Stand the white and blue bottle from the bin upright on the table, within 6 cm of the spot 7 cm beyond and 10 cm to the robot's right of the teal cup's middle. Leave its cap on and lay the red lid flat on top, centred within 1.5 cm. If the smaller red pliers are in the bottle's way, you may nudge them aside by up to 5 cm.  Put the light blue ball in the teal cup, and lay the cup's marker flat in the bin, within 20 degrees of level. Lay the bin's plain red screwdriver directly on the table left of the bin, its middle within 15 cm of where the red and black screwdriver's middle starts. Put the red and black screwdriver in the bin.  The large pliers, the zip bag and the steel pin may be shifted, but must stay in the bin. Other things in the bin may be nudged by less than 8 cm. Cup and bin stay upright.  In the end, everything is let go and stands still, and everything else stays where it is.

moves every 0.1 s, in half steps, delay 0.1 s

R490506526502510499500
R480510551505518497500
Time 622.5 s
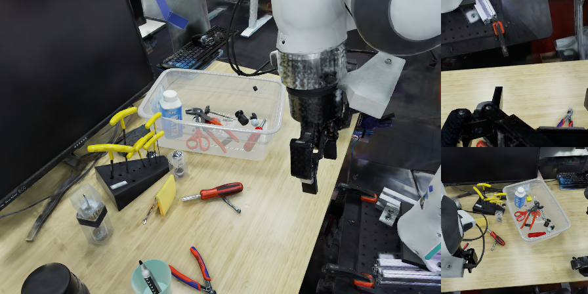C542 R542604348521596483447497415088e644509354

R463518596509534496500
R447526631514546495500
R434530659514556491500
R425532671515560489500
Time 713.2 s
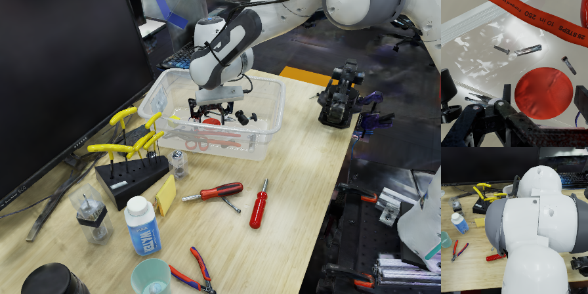C542 R493675473500600500402500479071e565544405

R501496494
R503496495
R503498495
R503498495
R503496497
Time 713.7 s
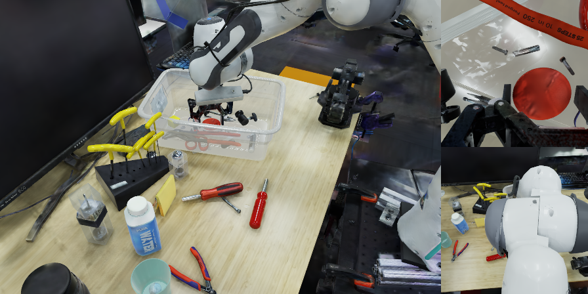C542 R493675473500600500402500479071e565544405

R503496497
R502496499
R502496499
hold
R502498499
R502498499500500500460
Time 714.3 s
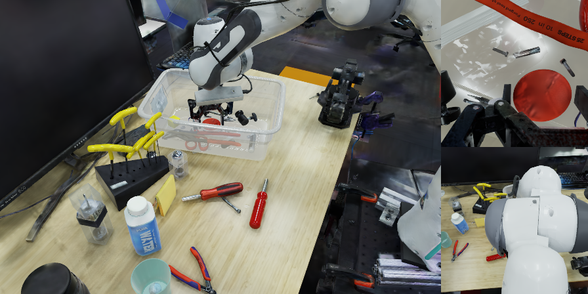C542 R493676473500600500402500479071e565544405

R502500499500500500460
R504502499500500498460
R504506499500500498460
R504504499502500500460
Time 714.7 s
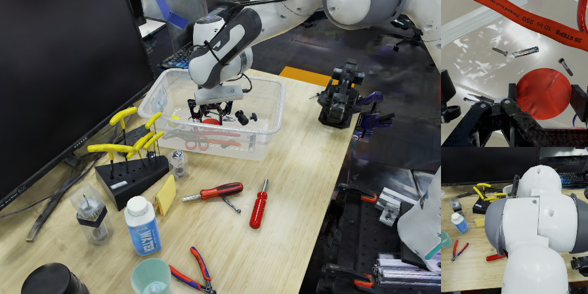C542 R493675472500600499402500479061e565544404

R504504501502500500460
R504504501
R504504501
R504504501
R504504501
R504504501
R504504501
R504504501
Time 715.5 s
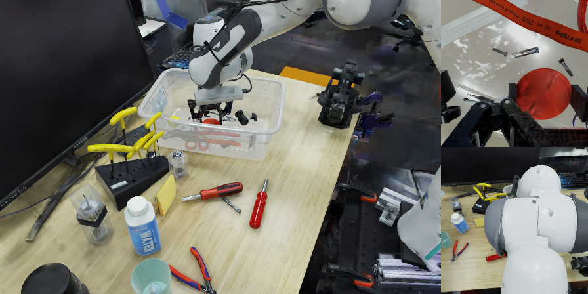C542 R493675472500600500402500479061e565543404

R504504501
R504504501
R504504501
R504504501
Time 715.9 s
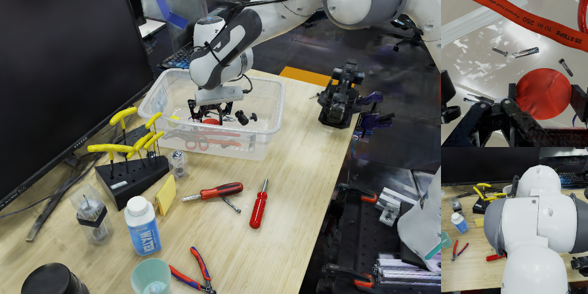C542 R493675472500600500402500479061e565543404

R504480501
R504458501
R502416499
R497376497
R494332492
R494304488
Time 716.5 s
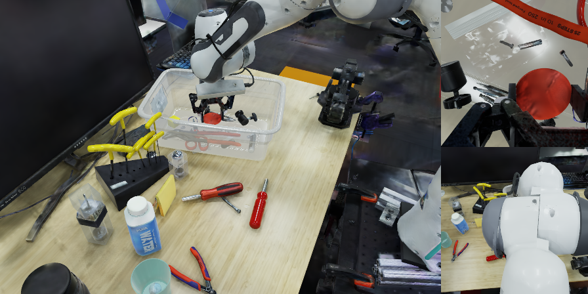C542 R494665474500600501402500479061e568538402

R496292483
R497292479
R486312447497490497490
R474334420499478498490
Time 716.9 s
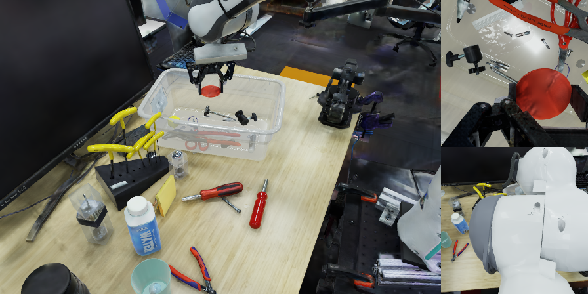C542 R494637472499600501403499477061e575527395

R455382378499456498490
R443422349499440498490
R442456328499430498490
R445474323499426498490
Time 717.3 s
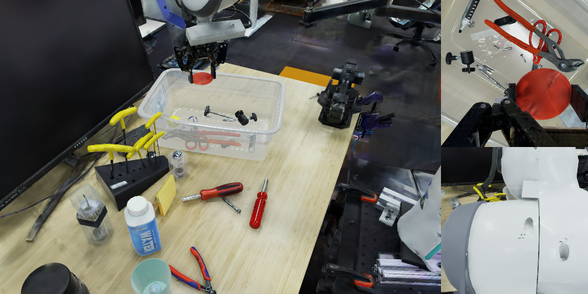C542 R486624453500600501411500455061e580521387

R449478324498426500490
R448474329500426502490
R447472333500426502490
R444470337501426504490
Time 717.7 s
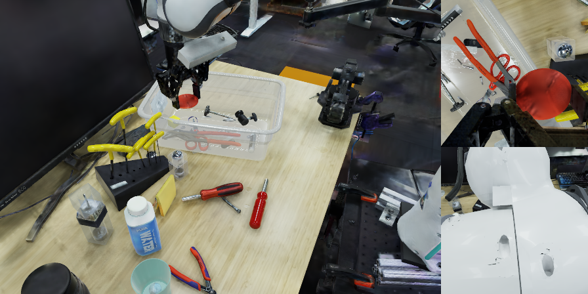C542 R478624426502600499433501426061e580518380

R441472338501426504490
R439472338501426504490
R437472339501426504490
R435472339501426504490
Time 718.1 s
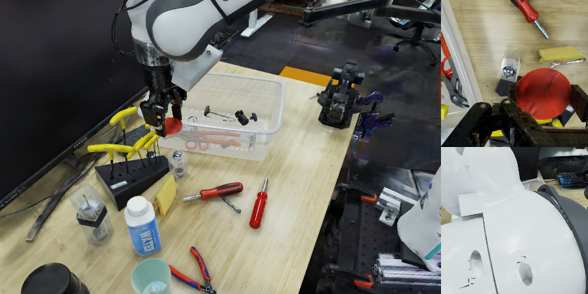C542 R470624399502600500464500407061e580517375

R431472340499426504490
R424472340499426504490
R424474353500432502490
R425478365500436502490
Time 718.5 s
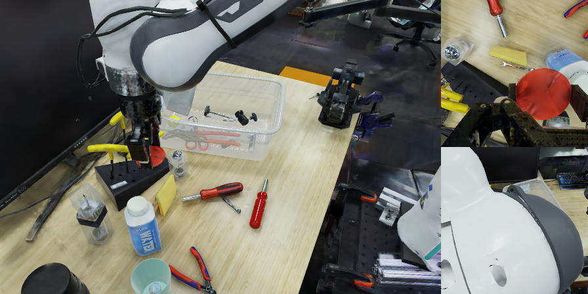C542 R464622374500600501500501400061e577518370

R433482394498448500490
R439482418498458500490
R453480454499474498490
R464480479499484498490
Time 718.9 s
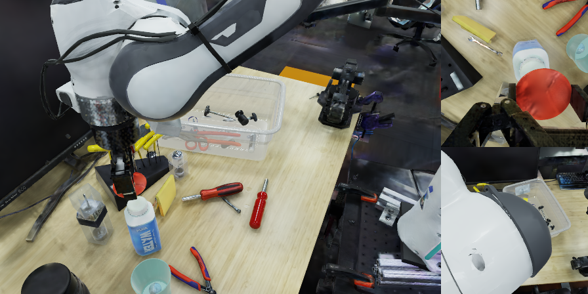C542 R458623359500600501522501403061e573521367

R470478495498492500490
R474476498498494500490
R478476499
R478476499
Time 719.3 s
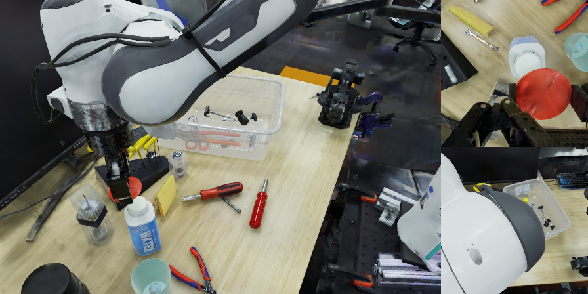C542 R457623358500600501525501403061e572522367

R478478497
R480482497
R484486498
R492492500
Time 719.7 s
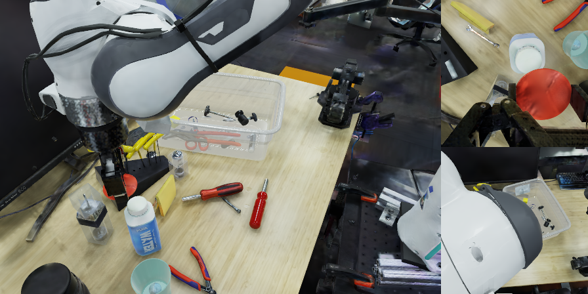C542 R455620358500600501526501403061e571523367

R498498501
hold
hold
hold
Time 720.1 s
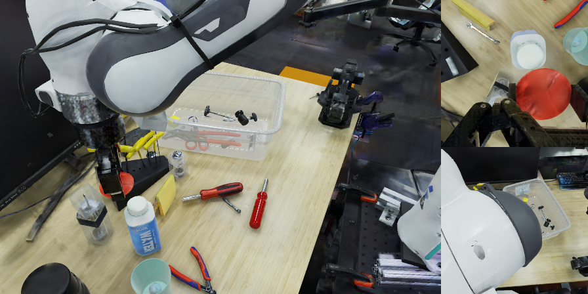C542 R454620358500600500526500403061e570523368

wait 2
R514516510
R525532516
R534552522
R535562525
R528560519
R522554513
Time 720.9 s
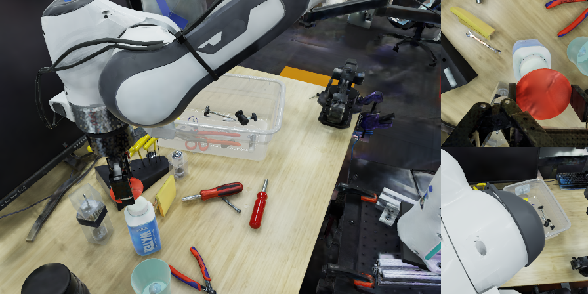C542 R458629361502600500526499403061e570523369

R512546509
R507540506
R503536505
R499532506
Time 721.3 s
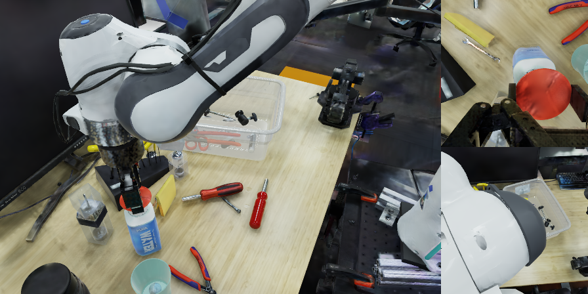C542 R460635361502600500526499404061e570524369

R499522506
R496514507
R496508507
R498506508
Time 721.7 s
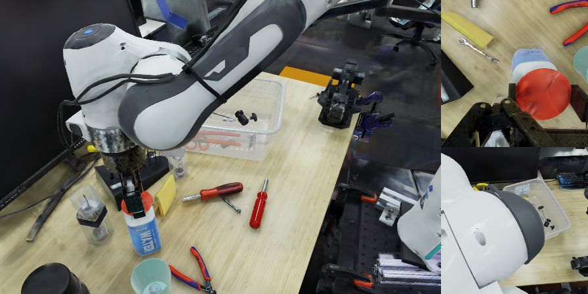C542 R460637361502600500527499404061e569524369

R498506508
R498506508
R501506506501502504518
R503504505500502502518
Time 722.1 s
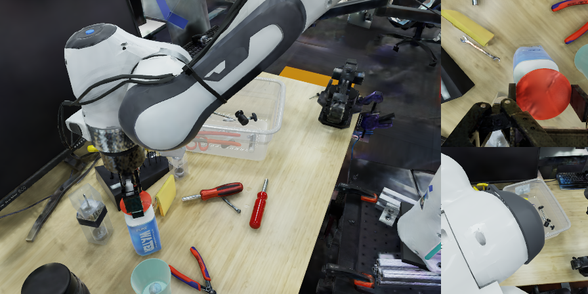C542 R459637362500600500526500404061e569524370

R507504504500502500518
R506500501500502500511
R501494496
R499490494
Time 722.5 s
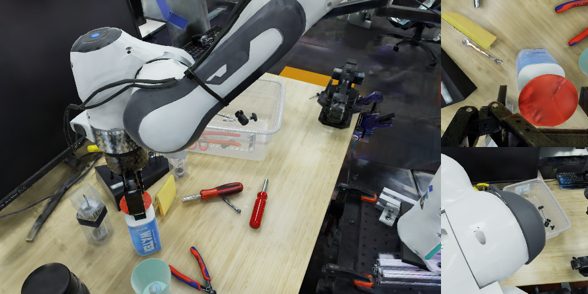C542 R460639363500600500526500403079e569524370

R499490494
R501490494
R501492496
R502496499
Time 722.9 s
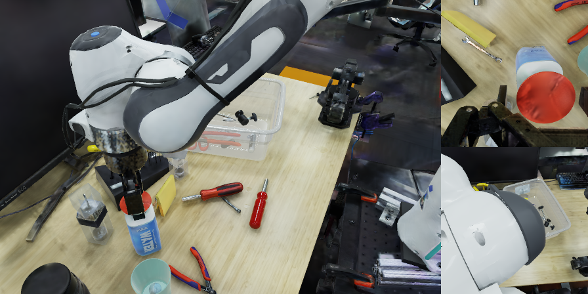C542 R459638362499600500526500404079e569524369

hold
R504502499
R504502499
hold
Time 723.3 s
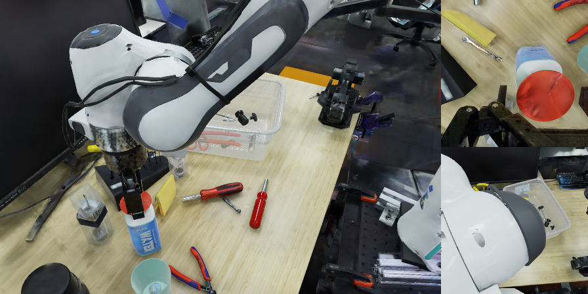C542 R459637362499600500526500403079e570524369

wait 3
R505480503
R507460506
R530456528
R551458547
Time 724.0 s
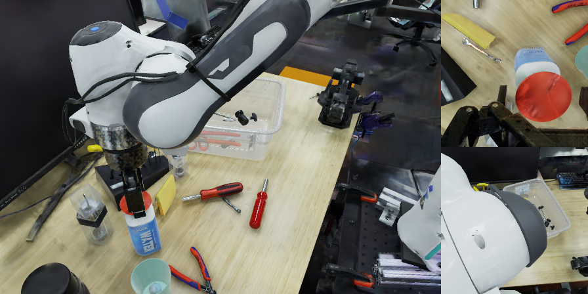C542 R461634363500600500525500403079e572522369

R585476575
R611490596
R625516607500494502500
R626538610499494504500
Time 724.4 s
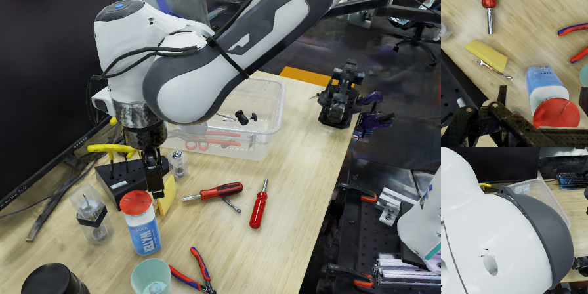C542 R473632375502600500523499403079e580517370

R624562603501494504471
R617580595501492506471
R602580582501492506476
R588574572501492506486
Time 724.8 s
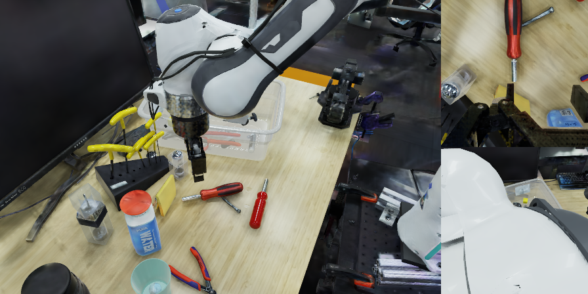C542 R492643390503600500523499403054e588513372

R566556559501492506500
R549542546501492506500
R524522528501494506500
R507508516501494506500
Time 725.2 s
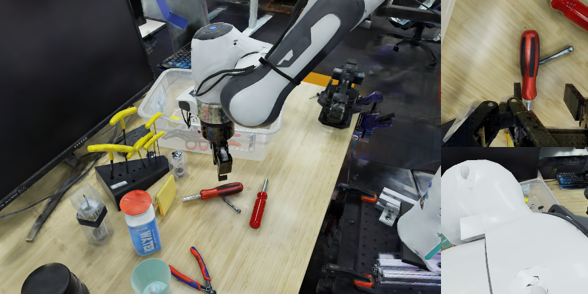C542 R502652398503600500523499403051e589512374

R494498507500492508500
R491494504500492508500
R491494504501492506500
R490496506501494506500
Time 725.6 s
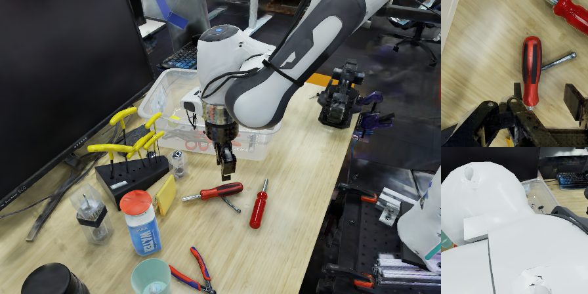C542 R503652398502600500524500403051e590512374

R493498504499494504500
R495500503
hold
R497500497
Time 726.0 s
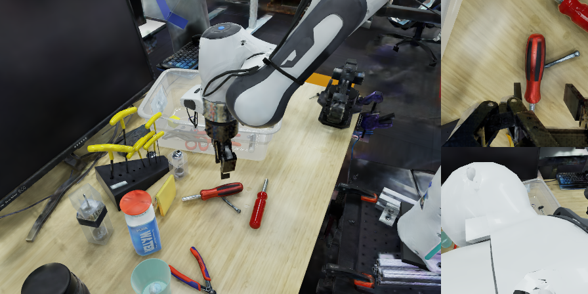C542 R502651399500600500526500403051e590512374

R497500497
hold
hold
hold
